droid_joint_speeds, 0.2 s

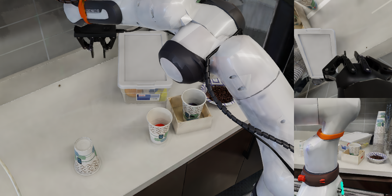R joints 25 47 -21 -68 16 112 33, 735 165 194, -2 1 -100, 48 88 0, 36. Camera -212 526 1021, 59 -35 -73, -51 -86 0

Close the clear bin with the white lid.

[0.00, -0.01, 0.02, -0.01, -0.06, 0.01, 0.04, 0.59]
